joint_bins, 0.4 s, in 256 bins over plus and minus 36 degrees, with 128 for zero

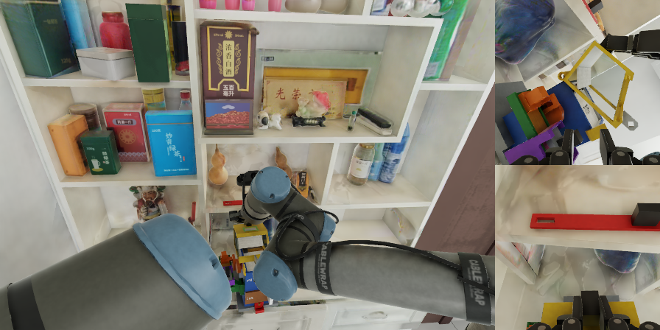R joints -34 -92 -110 -43 65 45, 523 33 266, 58 6 -81, 10 -99 0, 17. L joints -52 -87 -133 -107 25 89, 423 159 201, 31 -93 -20, -43 -33 84, 27. Camera -95 108 817, 86 -9 -50, -8 -100 3

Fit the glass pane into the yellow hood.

127 129 127 129 129 127 0 128 128 128 128 128 128 80
